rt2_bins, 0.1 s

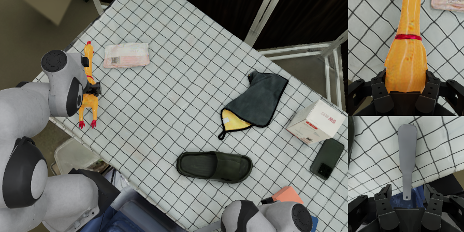R 267 -207 111, -35 20 -91, -49 -87 -1, 56. L 293 459 75, 0 0 -100, 71 -71 0, 58. Camera 243 7 1237, 16 13 -98, 64 -77 0

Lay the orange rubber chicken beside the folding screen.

0 123 131 114 128 128 128 87 128 128 121 128 128 128 201
